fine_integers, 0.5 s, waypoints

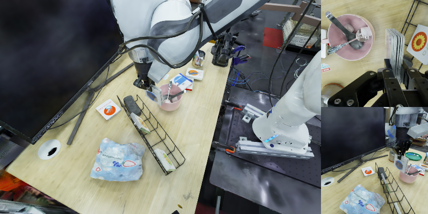R 519 121 220, -5 -12 -99, 24 96 -13, 16. Camera 320 497 684, 23 -53 -82, -92 -39 0
51888,12053,22050,-3868,-30769,1925,1645

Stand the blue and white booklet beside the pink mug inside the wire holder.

46272,25044,19908,-8596,-29398,3243,12
